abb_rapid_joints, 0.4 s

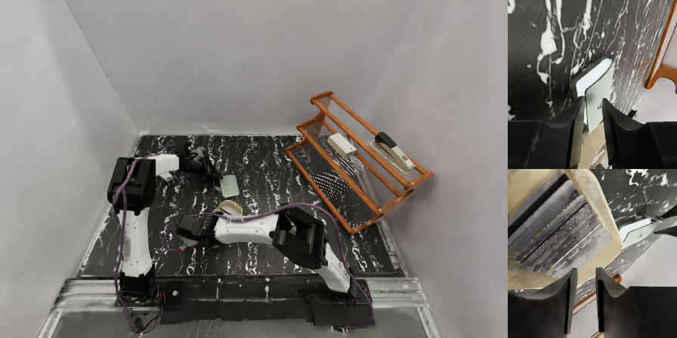R joints 73 124 90 -38 33 -49, 240 88 63, 59 10 -80, 70 42 57, 21. L joints -6 129 85 -18 45 -34, 450 122 36, 27 -73 -62, 14 -61 78, 19. Camera -110 -20 812, 62 -2 -79, -1 -100 1
T_ROB_R: MoveAbsJ [73.1,123.6,89.8,-37.7,32.6,-49.2], vmax, fine, tool0;
T_ROB_R: g_MoveTo 21.4;
T_ROB_L: MoveAbsJ [-6.2,129.3,85.0,-17.5,44.8,-33.5], vmax, fine, tool0;
T_ROB_L: g_MoveTo 18.7;

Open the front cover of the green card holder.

T_ROB_L: MoveAbsJ [-6.1,126.8,85.0,-18.1,44.5,-34.2], vmax, fine, tool0;
T_ROB_L: g_MoveTo 17.7;
